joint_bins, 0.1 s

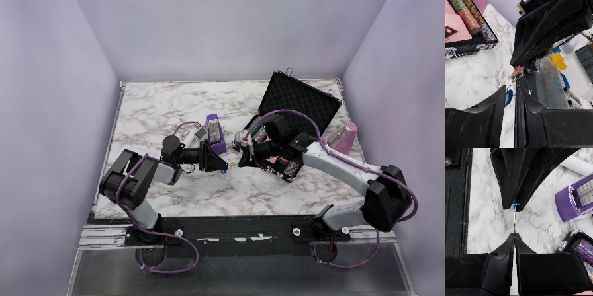R joints 38 79 55 -22 -41 -35, 209 -13 160, -1 84 -54, 100 1 0, 1. L joints -22 94 24 73 67 -47, 212 43 152, 1 -100 0, -70 -1 72, 20. Camera -171 60 941, 50 -1 -87, -2 -100 0

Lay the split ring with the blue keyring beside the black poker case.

114 122 126 115 125 115 0 121 113 136 82 116 160 25
